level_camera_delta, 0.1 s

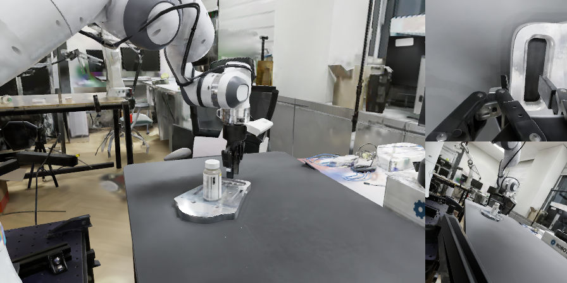R 65 373 1020, -2 100 0, -43 -1 -90, 41. Camera 417, 0 25 97, 100 0 0

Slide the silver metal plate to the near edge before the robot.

R504514504500499498501
